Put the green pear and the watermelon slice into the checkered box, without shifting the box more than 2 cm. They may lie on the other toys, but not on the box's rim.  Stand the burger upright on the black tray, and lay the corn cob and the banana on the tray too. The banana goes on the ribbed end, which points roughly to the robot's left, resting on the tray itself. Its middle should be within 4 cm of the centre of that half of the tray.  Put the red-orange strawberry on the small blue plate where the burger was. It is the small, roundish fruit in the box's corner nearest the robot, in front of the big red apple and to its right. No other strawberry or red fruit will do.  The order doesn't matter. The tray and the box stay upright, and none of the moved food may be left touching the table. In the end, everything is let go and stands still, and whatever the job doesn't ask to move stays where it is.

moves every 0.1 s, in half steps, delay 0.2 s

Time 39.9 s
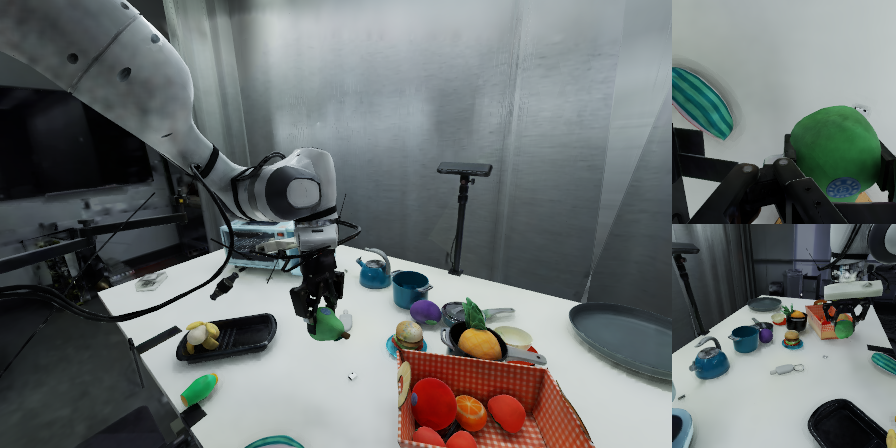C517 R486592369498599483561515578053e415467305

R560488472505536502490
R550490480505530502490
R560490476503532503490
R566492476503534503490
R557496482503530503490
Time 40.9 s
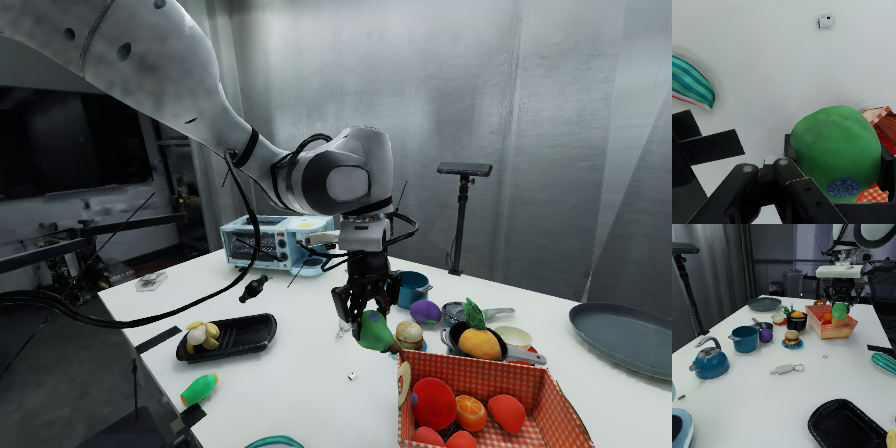C517 R510585354498599490586507550053e420468303

R562496482503530503490
R567496479503532503490
R573496477503536503490
R563498484503530503490
R569496479503532501490
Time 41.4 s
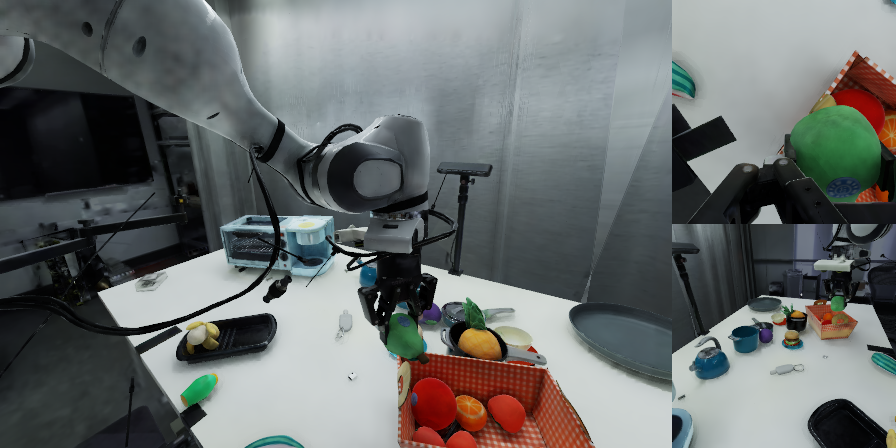C517 R522583347498600493594505535053e424469305

R575494476503534501490
R564496481503530503490
R571498478503532503490
R578498475503534503490
R569502483503530503490
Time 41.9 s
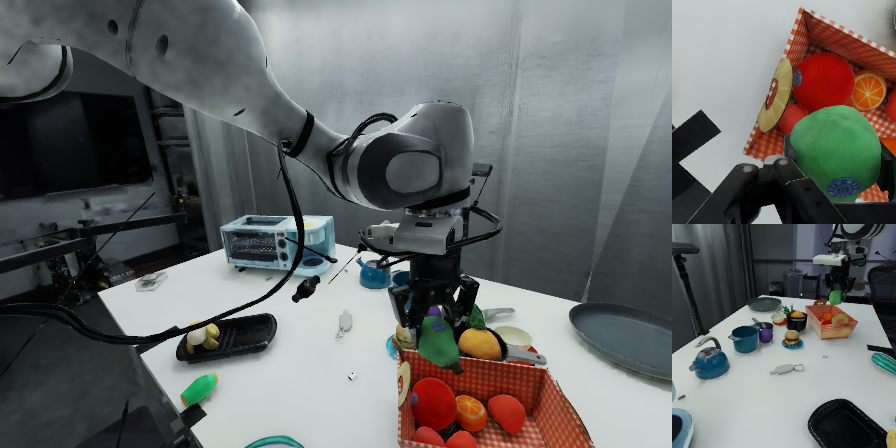C517 R533581341499600495598502518053e428471307

R574510481503532501490
R580518478504534500490
R567520484503530501490
R567538484504532500490
R566554487504536500490
